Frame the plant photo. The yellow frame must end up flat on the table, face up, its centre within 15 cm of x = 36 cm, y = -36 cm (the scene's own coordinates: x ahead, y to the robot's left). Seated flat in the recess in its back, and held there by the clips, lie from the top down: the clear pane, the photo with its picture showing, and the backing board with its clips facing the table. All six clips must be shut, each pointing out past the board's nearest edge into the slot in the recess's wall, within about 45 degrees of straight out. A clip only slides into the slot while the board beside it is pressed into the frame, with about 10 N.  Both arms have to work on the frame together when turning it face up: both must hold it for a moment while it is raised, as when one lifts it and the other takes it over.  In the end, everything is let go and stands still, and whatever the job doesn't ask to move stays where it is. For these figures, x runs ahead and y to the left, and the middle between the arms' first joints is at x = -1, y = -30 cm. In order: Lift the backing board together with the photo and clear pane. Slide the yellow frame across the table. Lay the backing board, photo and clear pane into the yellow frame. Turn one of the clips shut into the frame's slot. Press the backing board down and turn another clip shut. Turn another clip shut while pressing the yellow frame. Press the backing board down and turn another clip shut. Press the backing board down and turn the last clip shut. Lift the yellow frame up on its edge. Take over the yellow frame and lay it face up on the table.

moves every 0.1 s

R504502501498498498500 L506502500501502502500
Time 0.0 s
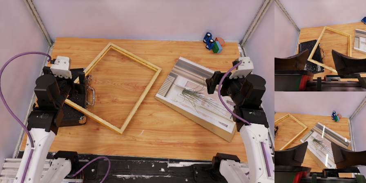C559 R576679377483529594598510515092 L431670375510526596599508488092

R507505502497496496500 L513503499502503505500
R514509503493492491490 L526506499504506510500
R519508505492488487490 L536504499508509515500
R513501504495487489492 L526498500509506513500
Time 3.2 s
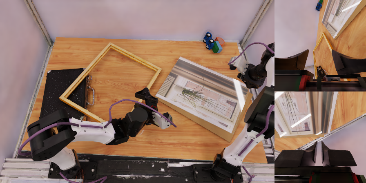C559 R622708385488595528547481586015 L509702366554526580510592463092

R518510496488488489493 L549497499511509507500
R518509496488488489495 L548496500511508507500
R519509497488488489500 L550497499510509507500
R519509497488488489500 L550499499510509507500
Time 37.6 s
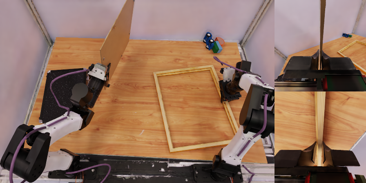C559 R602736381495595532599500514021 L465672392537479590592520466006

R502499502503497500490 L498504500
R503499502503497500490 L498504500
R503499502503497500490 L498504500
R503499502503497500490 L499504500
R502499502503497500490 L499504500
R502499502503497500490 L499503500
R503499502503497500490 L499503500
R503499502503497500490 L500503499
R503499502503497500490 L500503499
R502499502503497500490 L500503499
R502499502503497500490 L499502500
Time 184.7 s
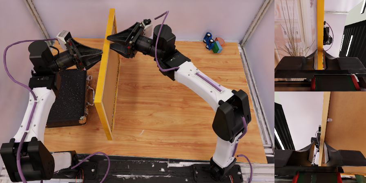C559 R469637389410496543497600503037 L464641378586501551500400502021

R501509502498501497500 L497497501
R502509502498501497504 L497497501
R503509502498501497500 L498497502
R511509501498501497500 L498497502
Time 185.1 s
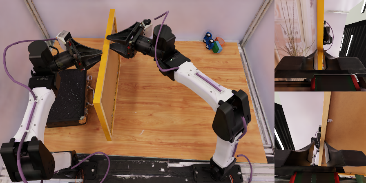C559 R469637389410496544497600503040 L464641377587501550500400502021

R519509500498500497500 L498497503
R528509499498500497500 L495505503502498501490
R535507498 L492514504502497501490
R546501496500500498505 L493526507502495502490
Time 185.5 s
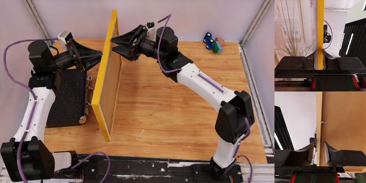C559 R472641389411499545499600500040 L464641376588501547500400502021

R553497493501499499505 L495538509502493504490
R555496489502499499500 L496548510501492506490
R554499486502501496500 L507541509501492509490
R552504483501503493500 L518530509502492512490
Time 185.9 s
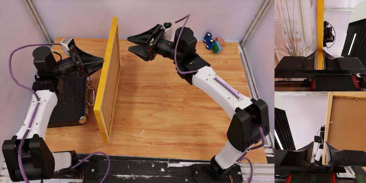C559 R489639388413500549500600500045 L465651376588504548505400501021

R551509481500504490500 L527522508502492514490
R537512484499502491500 L520517507501492512490
R537518486497504489500 L522512507501491513490
R538525487496505487500 L525508509504491516490
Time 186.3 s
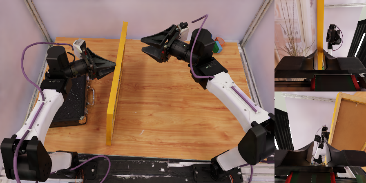C559 R500637384416503554505600503045 L475655376587513547515401501021

R546531486494507485500 L533509509503491518490
R539524489495506488500 L525508507503492515490
R539522487495506488500 L523513510503491516490
R540525486495506487500 L523518513503490517490
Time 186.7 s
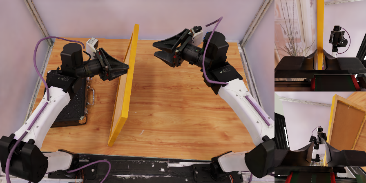C559 R511639380421510560514599502045 L486656373585524547527404499021

R547531486493509486500 L530519514504490520490
R538528489494507488500 L522515513504492516490
R538526487494507488505 L521517512504492516490
R539528487493507487505 L521519513505492517490
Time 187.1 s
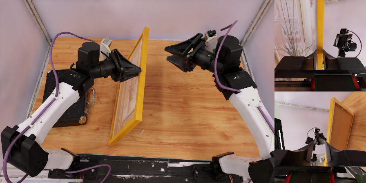C559 R522641377427517567523597500048 L497660373581534547540408498021

R547532485492509486500 L528523513505491520490
R538528487493507489500 L520519511504492517490
R537528485493506489500 L518521511504492517490
R538529485493506488500 L517523512504492517490
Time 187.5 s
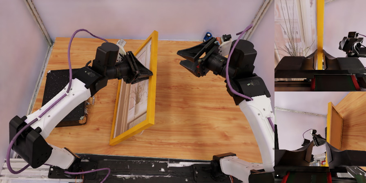C559 R532642375435523573530595497050 L507664372577543547551414496021

R545532484492508487500 L524528512504492520490
R536527485493506490500 L517525511504493517490
R534526481493505490500 L516528510504493518490
R535527481492505490500 L515531510505493518490
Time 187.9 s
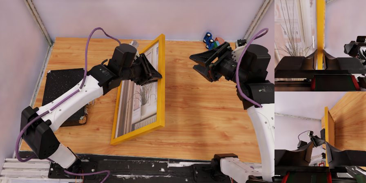C559 R545646372447531579540591491050 L516670372570552549562422496021

R543529481492506488500 L521536510505493521490
R533524483493504491500 L514532509504494518490
R530522480493502491500 L511534510504494519490
R530519478494502492500 L511536510504494519490
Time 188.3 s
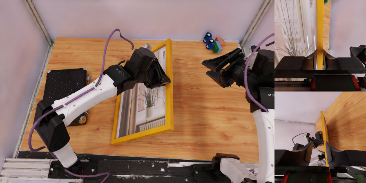C559 R557651369458539582547586484050 L525677372562560550571430495021

R538518477494504491500 L516543509504495522490
R529512479496503493500 L509538508504495519490
R526510478496502493505 L506540509505495520490
R527511477496501492505 L505541508504495521490
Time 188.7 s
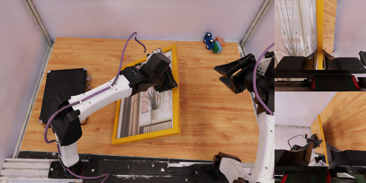C559 R569654366470544584553581477052 L533685372555566551579440494021

R535512476496503491500 L510548507504495524490
R525510480497502494500 L504542507504495521490
R513509482497499496500 L500544507504496521490
R506507484498497498500 L498544507504496522490
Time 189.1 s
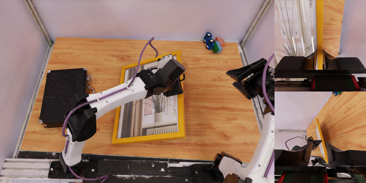C559 R580656362480548586557576471054 L539694371546572552586450493021

R509506484498498498500 L502550506504496524490
R506504487 L501558505504496527490
R499502489498497501500 L498560504504496528490
R493501491499495502500 L495559504504496527490
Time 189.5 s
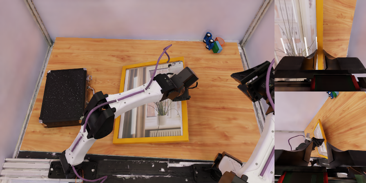C559 R584657360484549585560574469054 L546708372533578554594466492021

R492501492499496503500 L492559504504496528490
R493501493499496503500 L489559504504497528490
R493501493498496503500 L486552504504497526490
R494501493499497503500 L482545504504497524490
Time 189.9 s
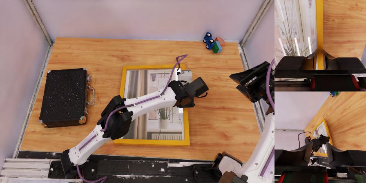C559 R582657359481550585560574470054 L550722371520581555598482491022

R495501495499498502500 L480538504504497522490
R498501497 L478530505503497519490
L477525504503497518490
L476518504503497515490
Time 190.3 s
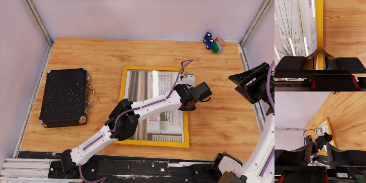C559 R581657358479550584560575471054 L551729371514582555599490491022

L476514504503497514490
L476511504504497513490
L476511504504497513490
L476511504504497513517
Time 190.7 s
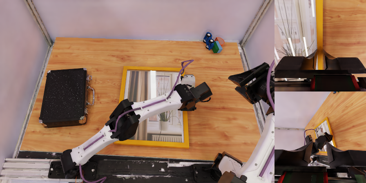C559 R581657358479550584560575471054 L551729371513582555599490491022

L476511504504497513517
L476510504504497513516
L477511502503498512500
L481511501501498510500
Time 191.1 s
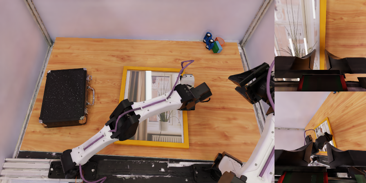C559 R581657358479550584560575471054 L549729373508581558600495493037

L486511499500499508500
L489510498499500506500
L494507498499500504500
L496504498
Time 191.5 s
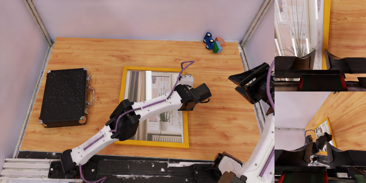C559 R581657358479550584560575471054 L546730373504580559600499494037

L496494498
L497486498
L493479497499503501500
L491474496500506499500
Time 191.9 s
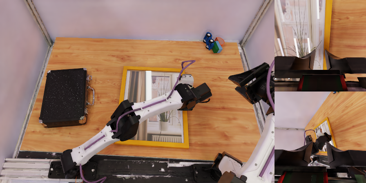C559 R581657358479550584560575471054 L545729373502581559600502494037

L484465493501509498508
L481450493502513496508
L488441496504514492506
L493433497505515488500
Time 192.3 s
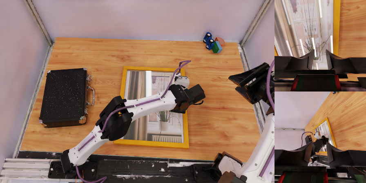C559 R581657358479550584560575470054 L535723368501581558598511484045

L494433497505516487500
L491441497503515489500
L491447497503515490508
L493453498502514490508
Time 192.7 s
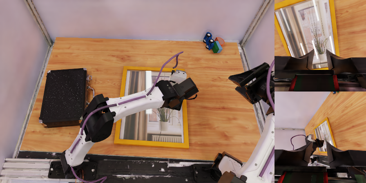C559 R581657358479550584560575471054 L529710367511579560596508472050

L495459497501513491506
L498462497501511491500
L500465498501510491500
L501470498501508491500
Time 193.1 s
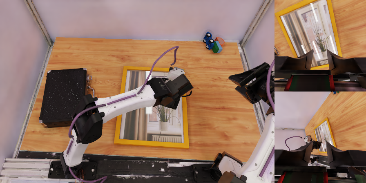C559 R581657358479550584560574471054 L525704366516579559593508464053

L502472498501507491500
L503473499501506490500
L503473499501506490500
L503472499501506490500
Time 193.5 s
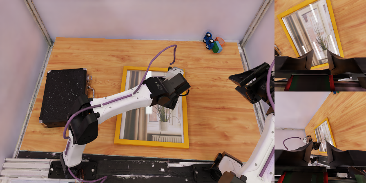C559 R581657358479550584560574471054 L523702365518579558591509460053

L503471499501506490500
L504472499501505490500
L506476500500504490500
L507479500500503490500
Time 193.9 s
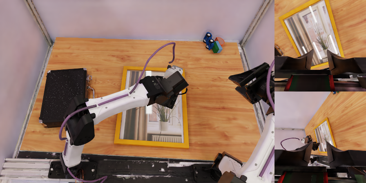C559 R581657358479550584560575471054 L522699365520579558591508458053

L507481500500503491500
L507481500500503491500
L507481500500503491500
L507482501501502491500
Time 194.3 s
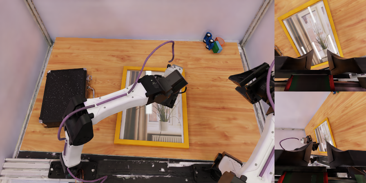C559 R581657358479550584560575471054 L523697365523578557590505457053

L506486501501501493500
L504494500501501496500
L502501500
L501505500
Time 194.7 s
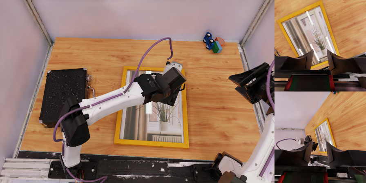C559 R581657358479550584560575471054 L524694365529576558590500456053

L500504500
L500502501
L500502501
L500503500
L500503501
L500503501
L500503500
L499502501
L499502501
L500502500
L500502500
L500502501
L500502500
L499502500
L500502501
L500502501
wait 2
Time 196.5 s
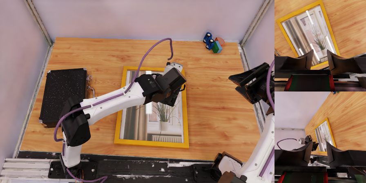C559 R581657358479550584560575471054 L524695365528577558590500456053

hold
L499498500
hold
hold
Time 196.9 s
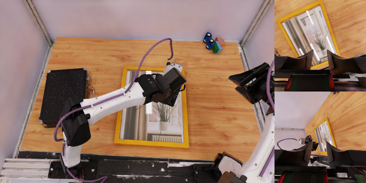C559 R581657358479550584560575471054 L524695365528577558590501456053

hold
hold
hold
hold
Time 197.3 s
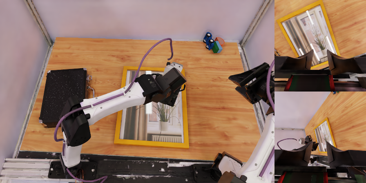C559 R581657358479550584560575471054 L524695365528577558590501456053

done
